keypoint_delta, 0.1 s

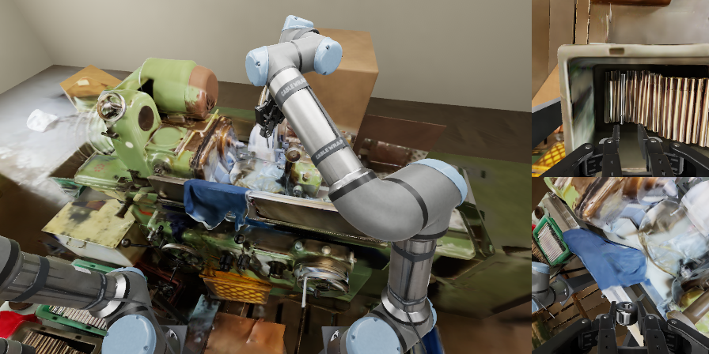R 4 494 653, -26 94 -22, 72 34 60, 29. L -649 939 81, 2 100 0, -98 2 18, 27. Camera 1114, 0 74 68, 100 -1 0

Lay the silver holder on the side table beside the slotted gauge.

R500500500521510517479490482 L499497505503501497494501498
